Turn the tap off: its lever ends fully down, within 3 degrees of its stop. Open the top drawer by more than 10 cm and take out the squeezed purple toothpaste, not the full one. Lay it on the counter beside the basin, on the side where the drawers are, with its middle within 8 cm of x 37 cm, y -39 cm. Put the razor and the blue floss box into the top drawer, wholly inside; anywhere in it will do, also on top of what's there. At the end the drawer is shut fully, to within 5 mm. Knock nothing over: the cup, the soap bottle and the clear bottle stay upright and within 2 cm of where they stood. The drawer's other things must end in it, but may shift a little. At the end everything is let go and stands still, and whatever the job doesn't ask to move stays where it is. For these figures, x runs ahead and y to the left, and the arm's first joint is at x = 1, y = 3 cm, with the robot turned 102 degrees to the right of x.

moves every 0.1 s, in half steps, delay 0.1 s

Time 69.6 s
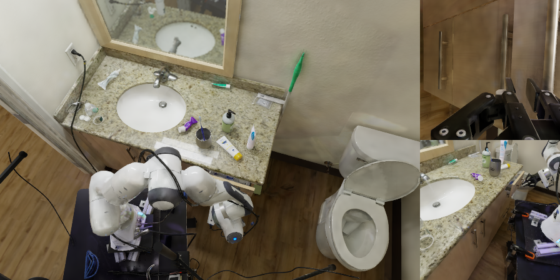C563 R522860354495568573519429567022e461716327

R534506587510500502500
R527506570505500503500
R520508548503500505500
R513508534503502507500
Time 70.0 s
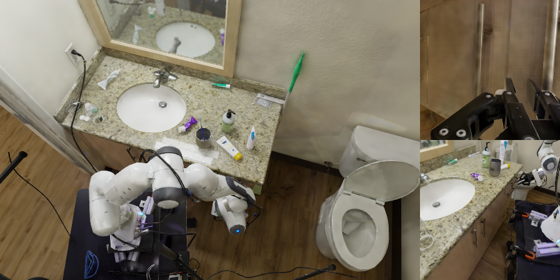C563 R526860366496564577517424563022e463719329

R509510523500502508500
R506510518500502508500
R504510517500502508500
R504510517500502508500
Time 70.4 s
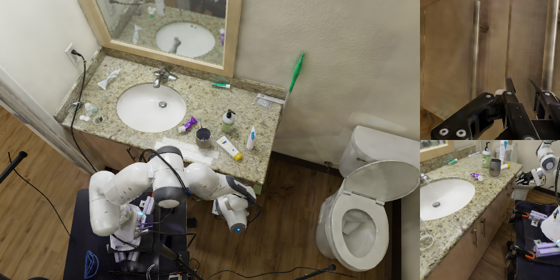C563 R527860367496563577516424563022e463719330

R504510517500502508500
R502508517501500506500
R499506514
R497504512
